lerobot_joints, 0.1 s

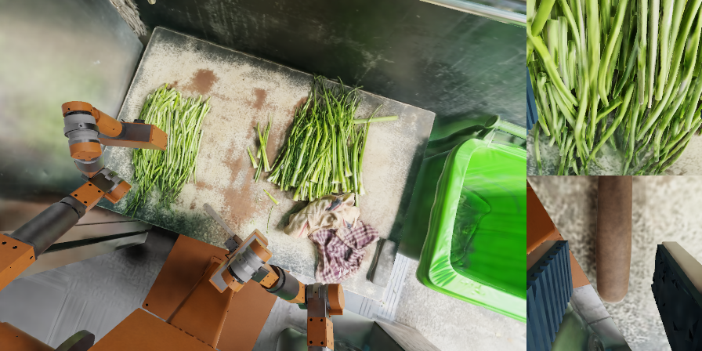R joints 146 -106 -132 -95 43 139 0, 275 -21 51, 0 1 -100, 95 -30 0, 35. L joints -127 -83 112 -121 -38 150 -70, 421 357 106, 0 0 -100, 38 -92 0, 70. Camera 427 -11 840, 9 5 -99, 46 -89 0
{"right_j1.pos": 145.6, "right_j2.pos": -105.6, "right_j3.pos": -131.9, "right_j4.pos": -95.1, "right_j5.pos": 42.8, "right_j6.pos": 139.1, "right_j7.pos": 0.0, "right_grip.pos": 39, "left_j1.pos": -127.5, "left_j2.pos": -83.3, "left_j3.pos": 111.9, "left_j4.pos": -121.3, "left_j5.pos": -38.0, "left_j6.pos": 149.6, "left_j7.pos": -70.4, "left_grip.pos": 80}

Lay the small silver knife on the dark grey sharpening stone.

{"right_j1.pos": 146.9, "right_j2.pos": -107.5, "right_j3.pos": -133.2, "right_j4.pos": -91.3, "right_j5.pos": 42.1, "right_j6.pos": 137.0, "right_j7.pos": 0.1, "right_grip.pos": 37, "left_j1.pos": -127.3, "left_j2.pos": -83.8, "left_j3.pos": 112.5, "left_j4.pos": -121.4, "left_j5.pos": -37.6, "left_j6.pos": 149.7, "left_j7.pos": -71.0, "left_grip.pos": 79}
